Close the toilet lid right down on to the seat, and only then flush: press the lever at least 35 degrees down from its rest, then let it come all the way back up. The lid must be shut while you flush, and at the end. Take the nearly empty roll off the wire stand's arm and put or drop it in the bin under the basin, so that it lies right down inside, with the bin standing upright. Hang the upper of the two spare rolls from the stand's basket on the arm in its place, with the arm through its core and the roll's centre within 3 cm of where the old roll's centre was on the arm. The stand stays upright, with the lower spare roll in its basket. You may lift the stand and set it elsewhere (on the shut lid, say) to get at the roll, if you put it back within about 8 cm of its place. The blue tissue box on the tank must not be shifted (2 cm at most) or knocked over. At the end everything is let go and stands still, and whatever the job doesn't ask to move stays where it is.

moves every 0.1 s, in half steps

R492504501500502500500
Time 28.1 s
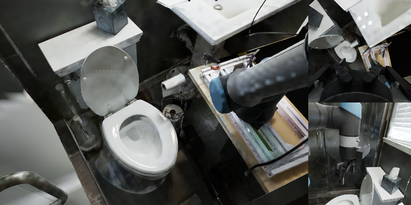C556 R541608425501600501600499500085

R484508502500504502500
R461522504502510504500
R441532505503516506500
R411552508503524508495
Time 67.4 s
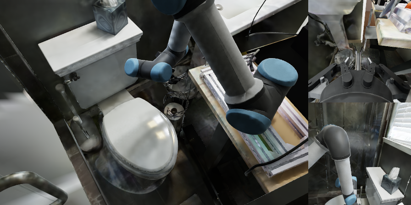C556 R527713433568561539550500413058

R519522512
R528532517500498500500
R536540520
R542546523
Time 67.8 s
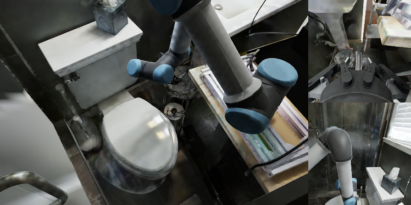C556 R530716434568562540550500414058

R545548525500498500495
R547550526500498500495
R542542523500498500494
R536536518
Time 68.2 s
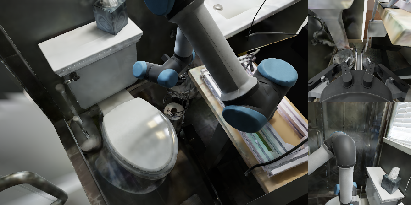C556 R535722437567562540551500414054

R525524513
R517514506
R512508503
R508504501
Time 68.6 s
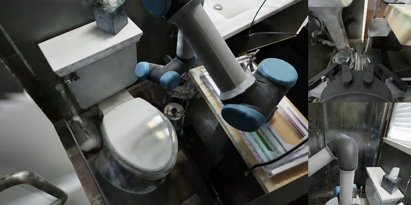C556 R537724439567562540551500414052

R506502501500500498460
R504502500500500498460
R504500500500500498460
hold
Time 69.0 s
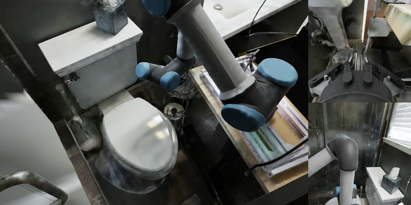C556 R537724439568562540551500414032

R502500500500500500461
R500500500500500500476
R500500500500500500476
R500500500500500500476
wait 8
R500494500
R498488502
R493482507
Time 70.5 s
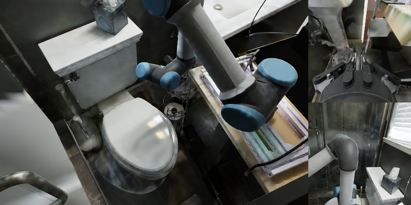C556 R537724439568561540551500414024

R488476515
R484474520
R481474524
R483478522
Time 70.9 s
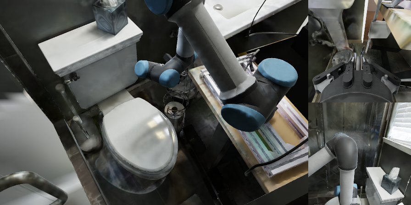C556 R537722440568561540551499414024

R486484517
R490488513
R491490509
R493490509
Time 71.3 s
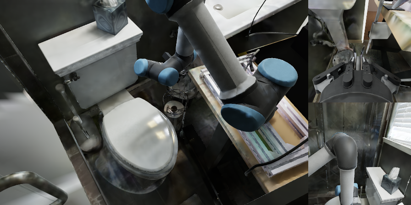C556 R536722441568561540551499414024

R493492507
R493492507
R495494506
R498496504
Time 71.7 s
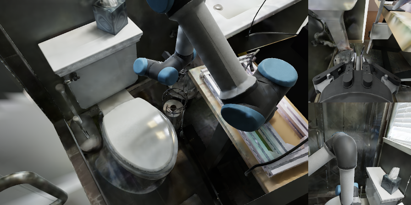C556 R535721441568562540551500414024

hold
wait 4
R500492498
R500482498
R500456500
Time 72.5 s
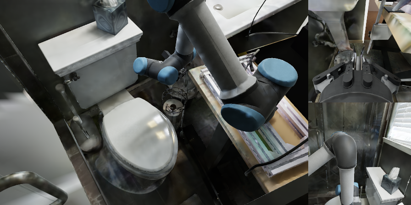C556 R535719442568561541551500414024

R500430500
R498402502
R498382502
R498370502
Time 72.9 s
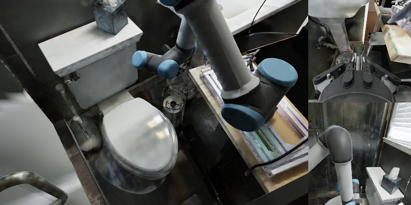C556 R534709442568561541551500414024

R498362502
R498358502
R498358502
R494360503500496500490
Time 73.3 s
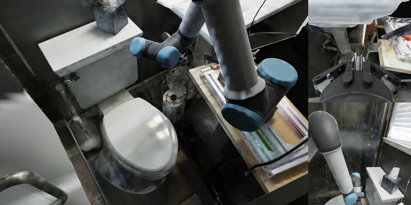C556 R534692443568561541551500414024

R489362505500494498490
R485366508500490498490
R481368510500486498490
R477368511500486498490
